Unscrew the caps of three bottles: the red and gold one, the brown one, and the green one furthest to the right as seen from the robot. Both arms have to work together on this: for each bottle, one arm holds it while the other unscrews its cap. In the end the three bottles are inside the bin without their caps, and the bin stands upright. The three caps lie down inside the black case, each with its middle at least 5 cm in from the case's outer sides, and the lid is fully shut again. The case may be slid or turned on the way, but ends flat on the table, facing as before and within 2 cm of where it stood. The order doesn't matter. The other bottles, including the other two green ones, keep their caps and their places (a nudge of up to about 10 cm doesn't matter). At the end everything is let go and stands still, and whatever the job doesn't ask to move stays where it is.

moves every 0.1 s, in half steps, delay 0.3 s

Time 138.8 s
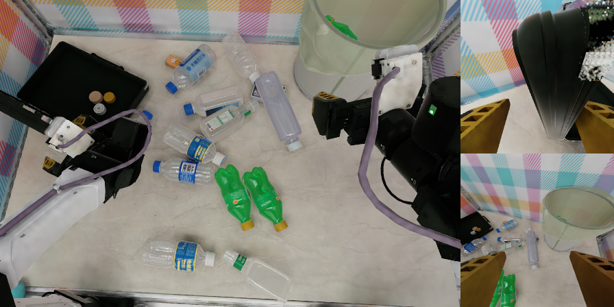C573 R547603311480550584597500524093 L406650303413523544546502589083

L526466543520536497500
L526466541520538495500
L522472533518536495500
L522464533522538495505
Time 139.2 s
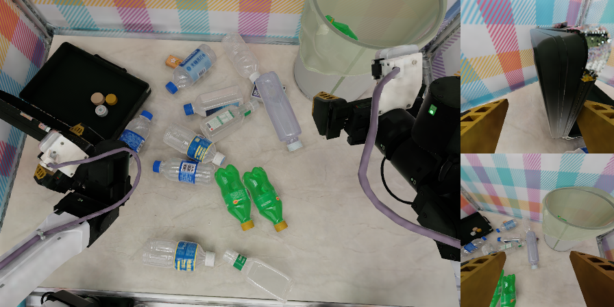C573 R547603311480550584597500524093 L407647303420518557558498581087

L524462533524540495505
L520466529522538497500
L516468529518530495500
L516470529516522495500
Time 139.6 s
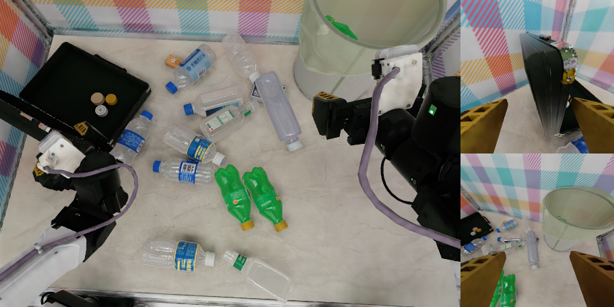C573 R547603311480550584597500524093 L409645303429516569569494572091

L514476527514518495500
L511482523512514497500
L509484520510512497500
L507486520508512498500
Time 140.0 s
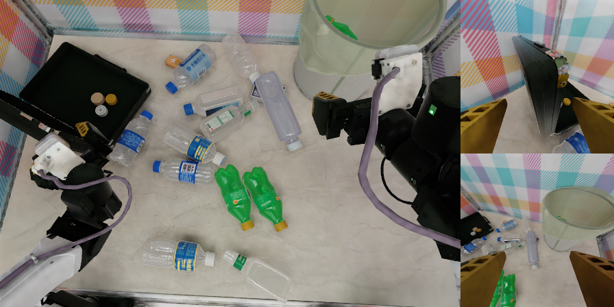C573 R547603311480550584597499524093 L410643304435513575574490566091

L507490518506510498500
L507494514504508498500
L507496510502506498500
L504500506
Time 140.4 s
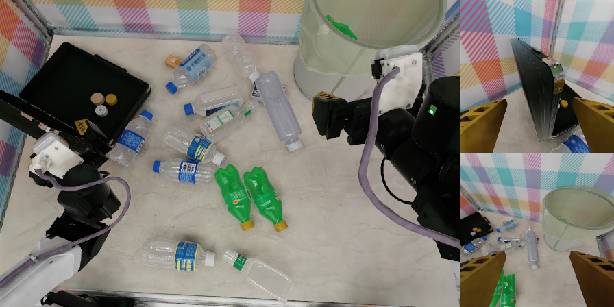C573 R547603311480550584597499524093 L410642305437511577576488564091

hold
hold
hold
hold
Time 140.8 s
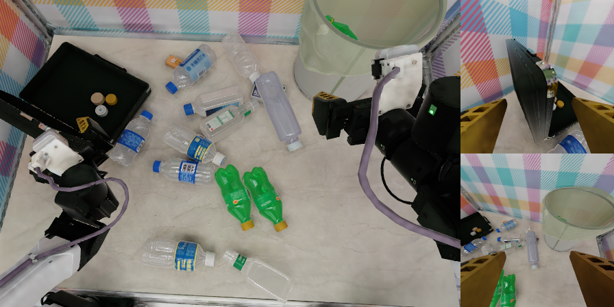C573 R547603311480550584597499524093 L411641306439511579578487562091

L475494511502502500495
L453490523502506498495
L466486540490508509500
L501482554479514519500
L536480566470518528500
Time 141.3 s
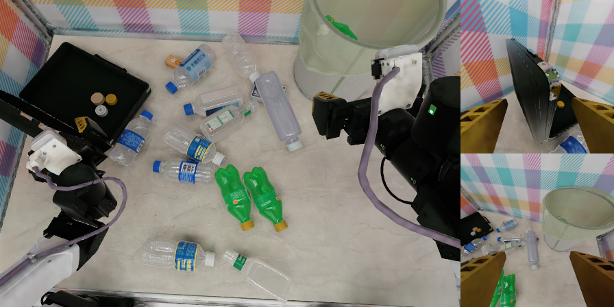C573 R547603311480550584597499524093 L407641307438511578577487563087

L542492566460516534500
L541506560452514537500
L543508558450514539500
L543512558450514539500
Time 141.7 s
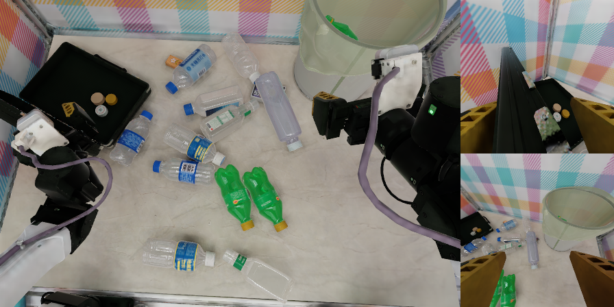C573 R547603311480550584597499524093 L405637315440512579579499561087

L543518556448514539500
L543526556448514539500
L541530554448514539500
L541536552448516537505
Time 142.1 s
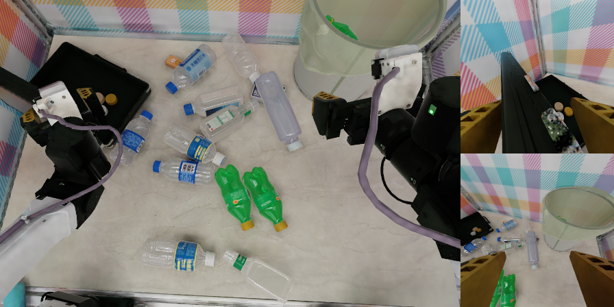C573 R547603311480550584597499524093 L410636326442518579581524554087

L541538550448516537505
L543540550448518537500
L545544550448518537500
L545550548448520537500
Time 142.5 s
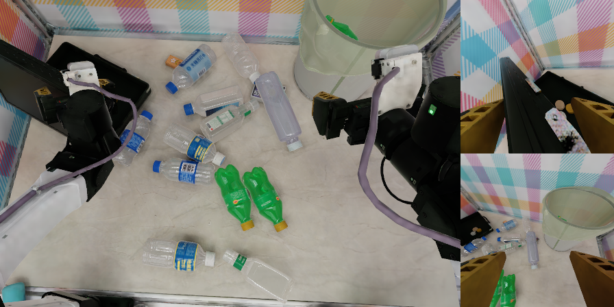C573 R547603311480550584597499524093 L415639335443525578578547542091

L543554546448520537500
L542558542450522537500
L540558540450522537500
L536558536452522537500
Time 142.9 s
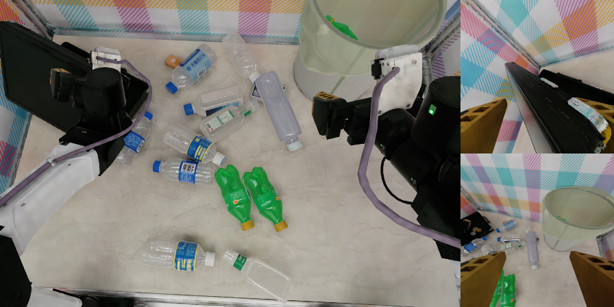C573 R547603311480550584597499524093 L420644345445532577571566523092

L534560534452522537500
L532564532452522537500
L530564530452522539500
L533554514462518532500
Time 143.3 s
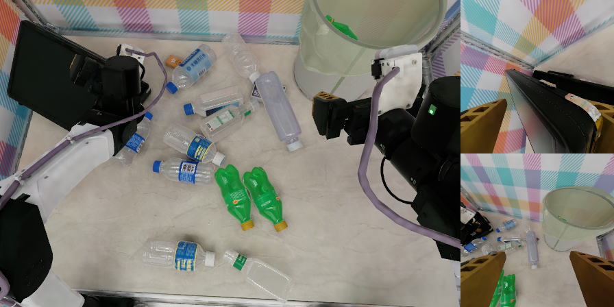C573 R547603311480550584597499524093 L425652352448540576561579501092

L534542500470514528500
L539526482481508519500
L543516478487504513500
L537510478493500510500
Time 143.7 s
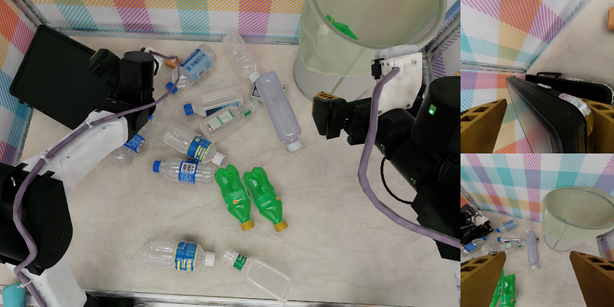C573 R547603311480550584597499524093 L429661356450546573549585480092

L529506476494496508500
L519500477496494508500
L517498477498492508500
L515496477500492506500
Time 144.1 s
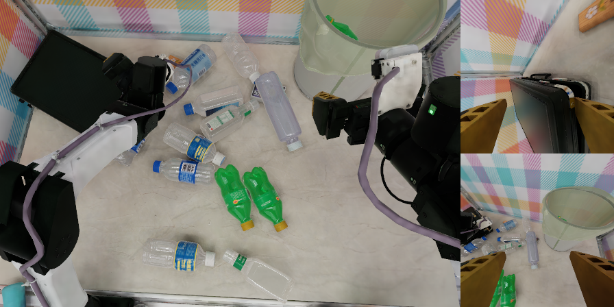C573 R547603311480550584597499524093 L436663354452549573545585473092

L515494477500492506500
L515496475500492504500
L515496475500492504500
L511496477498492504500
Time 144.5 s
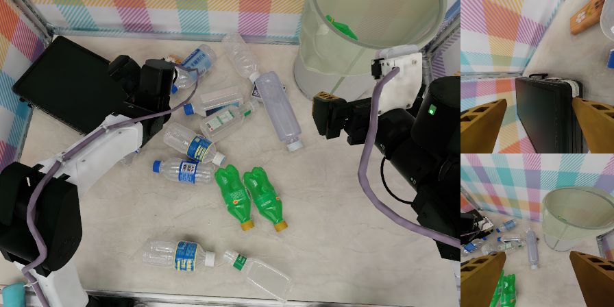C573 R547603311480550584597499524093 L438663353452548573544586473092

L505496480498492504500
L501496482498492504500
L499494484500492504500
L501492484500492504500
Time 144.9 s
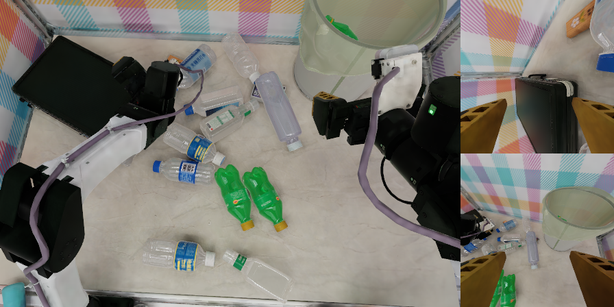C573 R547603311480550584597499524093 L440663352452548573544585473092

L501492484500494504500
L501492486500494504500
L502492492
L498492494
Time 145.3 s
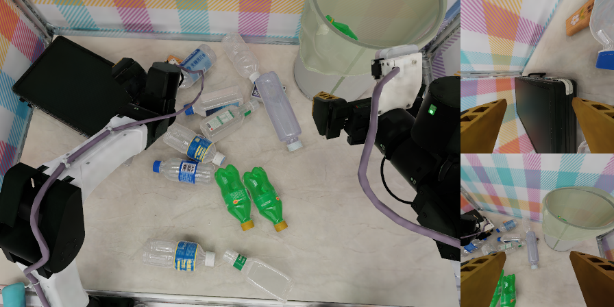C573 R547603311480550584597499524093 L440664351450548572544586473092

L498492498
L500492502
L500492502
L500492502
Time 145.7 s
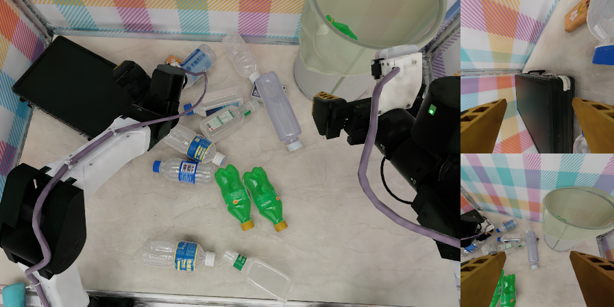C573 R547603311480550584597499524093 L440664350448548571543586474092

L500492502
L500492502
L500492502
L502492502
L502494502
L502494502
L500494502
L502496502
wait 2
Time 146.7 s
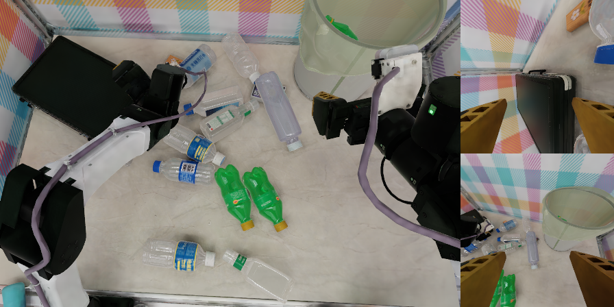C573 R547603311480550584597499524093 L440663349448547571543586474092

hold
L497468482498506492500
L490434461497512484500
L478438437495516476500
L467470420492518472500
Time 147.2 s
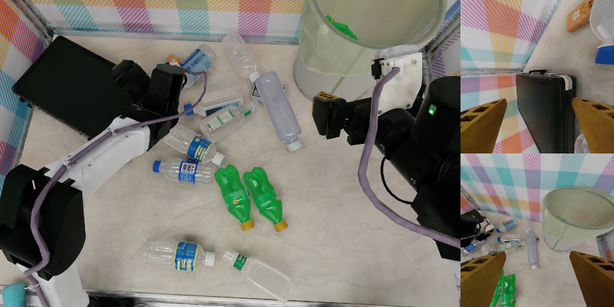C573 R547603311480550584597499524093 L440662349448547571543586474092

L459518414484518473500
L471554440479514481500
L475560443481516481500
L476554435485518477500
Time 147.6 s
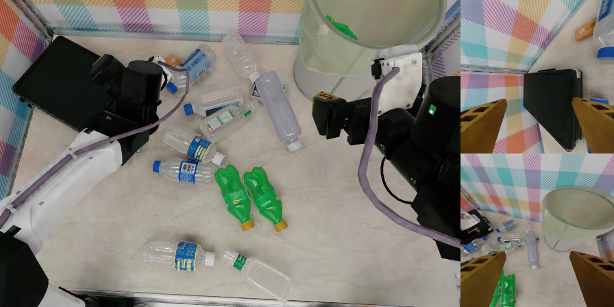C573 R547603311480550584597499524093 L436646338459550577552582475092

L467550418486520473500
L475528443493516476500
L481524449495518476500
L483532445493522474500
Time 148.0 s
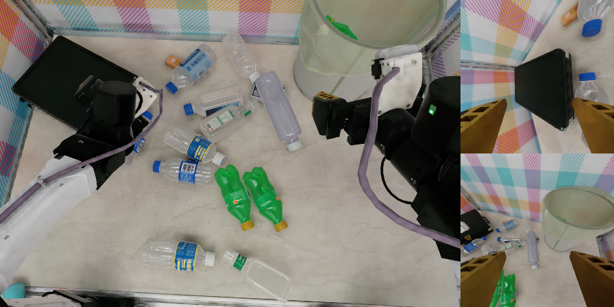C573 R547603311480550584597499524093 L430651327468559574558574466092

L472544427490524472500
L481534445493520478500
L476534459493524476500
L466544468491526474500
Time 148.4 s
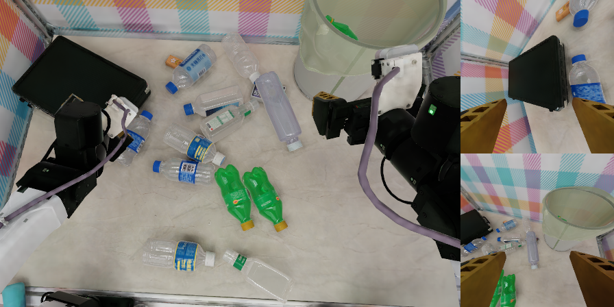C573 R547603311480550584597499524093 L423651317478562575565567463092

L458552466489526477500
L455550483491526478500
L460548502493530478500
L474544509493528480500
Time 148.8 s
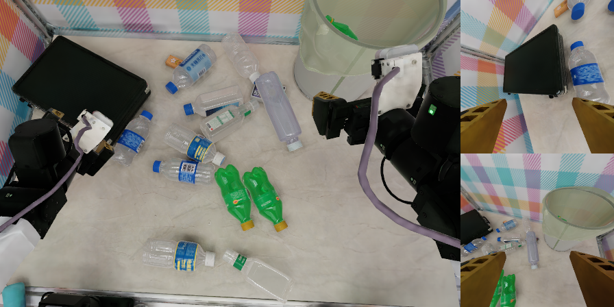C573 R547603311480550584597499524093 L413652311487565575570559461092

L467550518493526480500
L464542530497528480500
L468530532499526484500
L474532530501522486500
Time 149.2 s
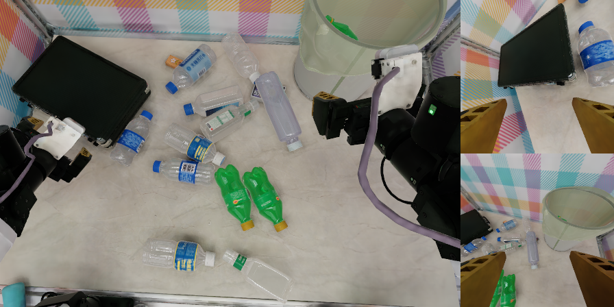C573 R547603311480550584597499524093 L404657310497568573573552455092

L490538529503524486500
L503546526503520488500
L509550524503516490500
L519542525504512494500
